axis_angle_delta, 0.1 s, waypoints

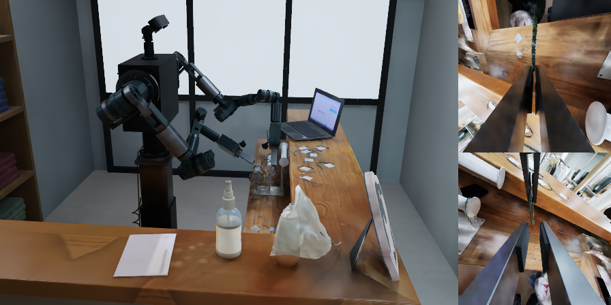R 424 -35 19, 86 -22 -46, 3 -88 47, 12. L 520 -30 12, 0 -47 -88, -3 88 -47, 2. Camera 518 -1837 712, -10 93 -34, 99 10 0

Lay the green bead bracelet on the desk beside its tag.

right position: 0.0 0.2 0.1; rotation: 0.96 -0.26 0.07 0.5; gripper: 1.2
left position: -0.1 -0.1 0.0; rotation: 0.89 0.30 0.34 0.5; gripper: 0.1
